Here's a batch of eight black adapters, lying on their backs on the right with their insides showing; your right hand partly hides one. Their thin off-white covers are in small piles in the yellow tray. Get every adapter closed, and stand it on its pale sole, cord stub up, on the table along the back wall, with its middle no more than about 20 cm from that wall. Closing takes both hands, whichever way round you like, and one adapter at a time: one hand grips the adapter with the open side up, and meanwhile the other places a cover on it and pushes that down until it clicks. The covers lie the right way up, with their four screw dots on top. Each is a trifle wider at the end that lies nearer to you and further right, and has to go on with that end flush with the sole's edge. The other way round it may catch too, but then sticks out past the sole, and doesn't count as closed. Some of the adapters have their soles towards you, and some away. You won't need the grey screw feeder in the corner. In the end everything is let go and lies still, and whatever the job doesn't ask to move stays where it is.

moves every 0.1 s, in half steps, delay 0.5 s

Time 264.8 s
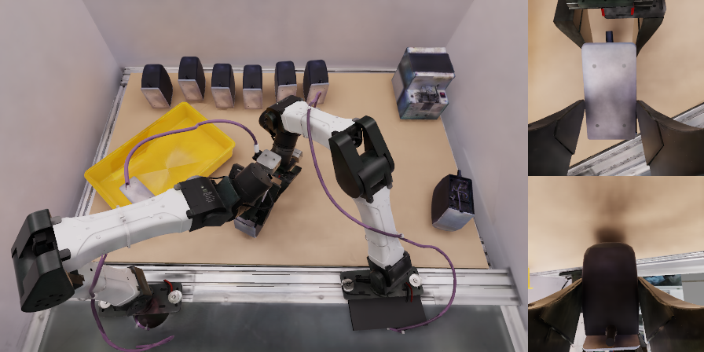C562 R499696340476586456587500451061 L491678329531577555586501450060

L501506498
L503512499
L503514499
L503514499498498499490
L497520497495498502490
L492524493493500506490
L479540483488500514490
L466554473481500520490
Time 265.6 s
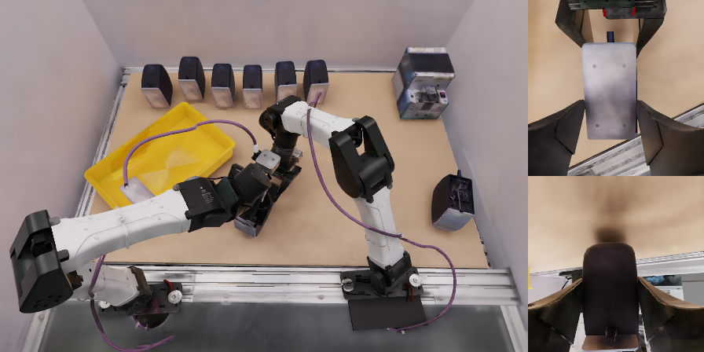C562 R499696340476586456587500451061 L491678329532577556586501450060

L448574462475502531490
L434592450469502539490
L421606440464502546490
L411618432459502553490
